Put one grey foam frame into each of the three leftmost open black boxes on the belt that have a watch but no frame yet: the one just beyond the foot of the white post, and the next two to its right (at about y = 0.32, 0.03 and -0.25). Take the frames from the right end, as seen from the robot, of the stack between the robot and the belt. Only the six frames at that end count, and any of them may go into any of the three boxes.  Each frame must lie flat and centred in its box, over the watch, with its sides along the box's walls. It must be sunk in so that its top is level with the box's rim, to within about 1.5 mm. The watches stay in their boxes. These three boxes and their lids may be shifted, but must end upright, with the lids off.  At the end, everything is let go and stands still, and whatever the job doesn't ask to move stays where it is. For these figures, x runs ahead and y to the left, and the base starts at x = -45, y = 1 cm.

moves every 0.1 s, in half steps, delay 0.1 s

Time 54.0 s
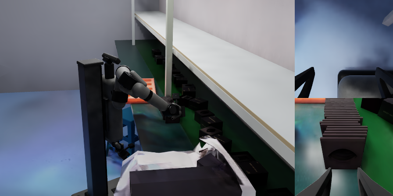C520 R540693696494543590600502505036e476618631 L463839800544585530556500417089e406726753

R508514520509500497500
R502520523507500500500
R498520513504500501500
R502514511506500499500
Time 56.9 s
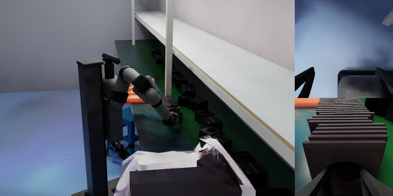C520 R540703713494533594600500506053e493624636 L463839800544585530556500417089e406726753

R500498500500500500511
R499498502500500500508
R501490496500500500508
R502484489500500500508
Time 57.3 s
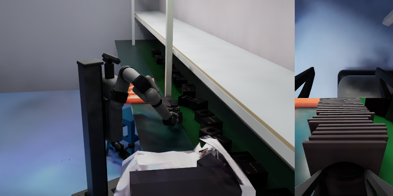C520 R539703713494533594600500506055e491623635 L463839800544585530556500417089e406726753

R505460472498500499508
R507440461497500498508
R510410463489500495508
R512394472480500494508
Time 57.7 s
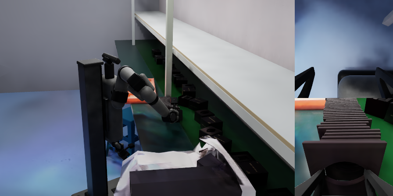C520 R539694707493538592600502507055e483620633 L463839800544585530556500417089e406726753

R534402503475494490508
R558428525471488493508
R558466546476484496508
R551494553482484498508
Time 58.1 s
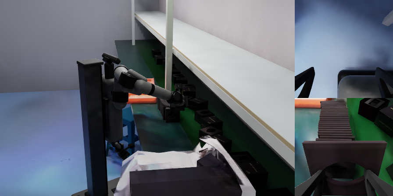C520 R549678710491553584599498512055e479618632 L463839800544585529555500417089e406726753

R549510550482486498508
R548510551482484498508
R548504554482484498508
R547504556482484498508
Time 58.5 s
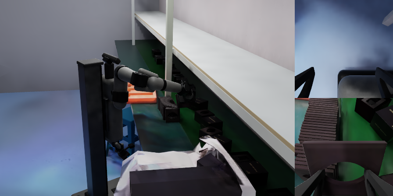C520 R560679720485564576598498521055e492618637 L463839800544585530555500417089e406726753

R525502534491490499508
R520506538491488499508
R531510547485486497508
R539506567485482494508
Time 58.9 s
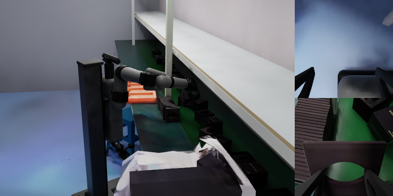C520 R566680727482570569596498527055e502620643 L463839800544585530556500417089e406726753

R518502546492486497508
R513508542489488498508
R519514551485484494508
R521508572486480493508
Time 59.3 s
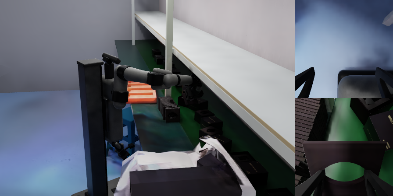C520 R572682737478577559593497538055e513622654 L463839800544585530556500417089e406726753

R511508577487478494508
R511514573487478494508
R510516567487480494508
R508514570487480494508
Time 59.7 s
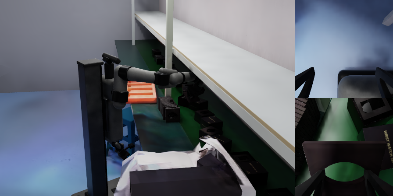C520 R575684752475584549586496551055e521625667 L463839800544585530556500417089e406726753

R509512573486478493508
R509510573488478492508
R506512574488478492508
R505516571487480494508
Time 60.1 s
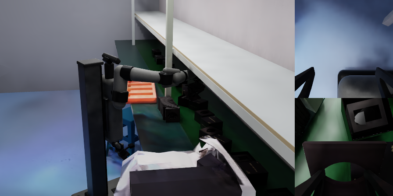C520 R578686765475590537578496563055e526629682 L463839800544585530556500417089e406726753

R503514567489480495508
R498508547492486497508
R500506536494490498508
R506506531494490498508
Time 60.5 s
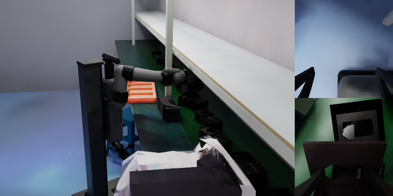C520 R579688774475592529572498570055e527632695 L463839800544585530556500417089e406726753

R503506531494490498508
R493508532494490498508
R495506525497492498508
R499504519498494499508
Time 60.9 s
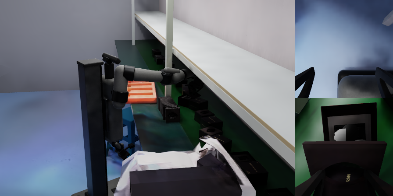C520 R580689780476594524567498574055e526634705 L463839800544585530556500417089e406726753

R501504513497496501508e486496542
R498506513496496499508e484496545
R496502517496494499508
R494494520498492499508
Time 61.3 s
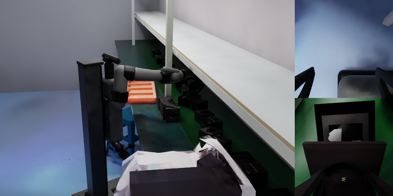C520 R581691781476595521566500575055e525634710 L463839800544585530556500417089e406726753

R495498511499496502508
R497502501497498501508
R498502499499500502508
R498500499499500502508
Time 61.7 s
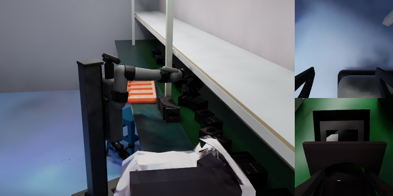C520 R581690784476595521564499576055e523634714 L463839800544585530556500417089e406726753

R498502499499500502508
R498502499499500502508
R498502499500500500508
R498500499500500500508
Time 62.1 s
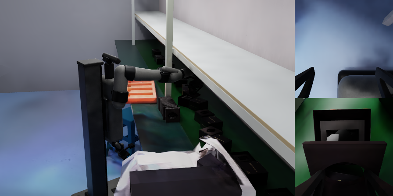C520 R581690784476595520564500576055e523634714 L463839800544585530556500417089e406726753

R502498501500500500508
R503496499500500500508
R498498499500500500508
R497502501500498500508
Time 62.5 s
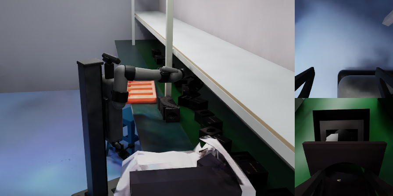C520 R581691783476595519564501577055e523634714 L463839800544585530556500417089e406726753

R502496501501500498508
R503496499501500498508
R504500498500500500508
R504498501500502500508
